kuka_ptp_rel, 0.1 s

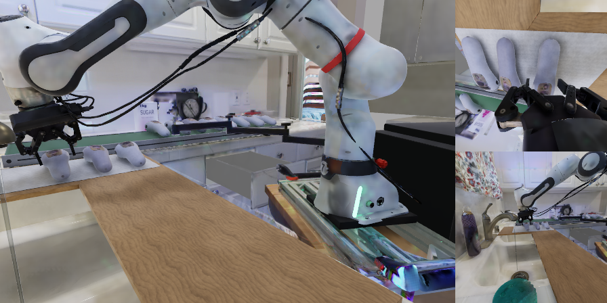R joints -7 46 -2 -74 -24 120 65, 740 -186 57, -1 -38 -92, 87 45 -19, 76. Camera 400 591 237, -16 -96 -22, -99 17 0

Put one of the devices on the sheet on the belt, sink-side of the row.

PTP_REL {A1 -0.06, A2 0.26, A3 -0.03, A4 0.01, A5 -0.03, A6 0.26, A7 0.04}
GRIP(75.6)
